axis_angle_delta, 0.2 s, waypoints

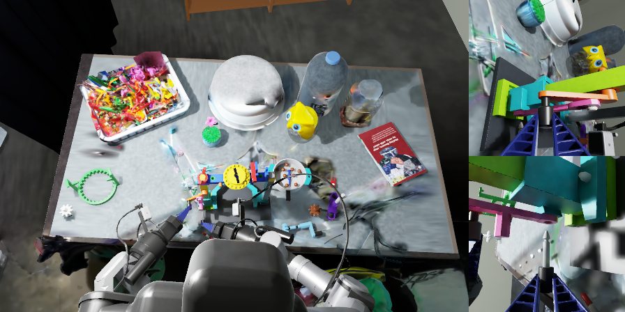R 333 84 63, 41 81 -42, 14 -51 -85, 14. L 365 141 130, 83 -45 -32, 6 -50 87, 16. Camera 39 -12 1326, 40 0 -91, 5 -100 2

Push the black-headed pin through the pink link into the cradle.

right position: -0.2 0.4 0.0; rotation: 0.40 0.49 -0.77 2.7; gripper: 0.0
left position: 0.0 0.0 -0.1; rotation: -0.77 -0.58 0.25 0.3; gripper: 0.7
